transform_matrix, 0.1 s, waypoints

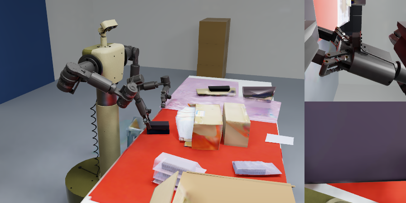R 301 40 47, 35 13 -93, 34 -94 -1, 72. L 330 227 162, 20 -98 -4, 1 -4 100, 58. Camera 949 -1675 896, -32 88 -34, 94 34 0
right matrix: 0.872 0.343 0.351 0.301 0.315 -0.939 0.135 0.040 0.376 -0.007 -0.927 0.047; gripper: 0.072
left matrix: 0.980 0.014 0.197 0.330 0.197 -0.035 -0.980 0.227 -0.007 0.999 -0.037 0.162; gripper: 0.058

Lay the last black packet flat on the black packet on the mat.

right matrix: 0.870 0.345 0.352 0.301 0.317 -0.939 0.135 0.039 0.377 -0.006 -0.926 0.047; gripper: 0.031
left matrix: 0.980 0.015 0.201 0.332 0.201 -0.042 -0.979 0.228 -0.006 0.999 -0.044 0.163; gripper: 0.059
